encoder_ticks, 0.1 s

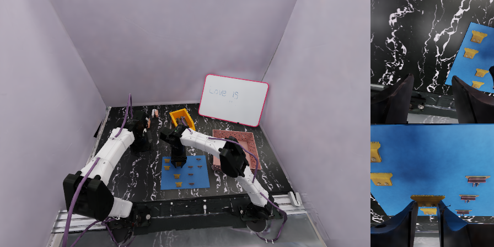R joints 55 135 120 -74 -1 55, 236 78 48, 0 1 -100, 1 -100 -1, 25. L joints -14 82 74 -68 -9 -27, 259 248 156, 28 8 -96, 24 -97 -1, 50. Camera -124 68 826, 64 -4 -76, -5 -100 1
2672,3587,3411,1208,2035,2669,25,1883,2984,2895,1275,1951,1746,50

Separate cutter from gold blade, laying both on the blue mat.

2683,3626,3442,1199,2032,2690,0,1908,2962,2892,1277,1951,1779,50
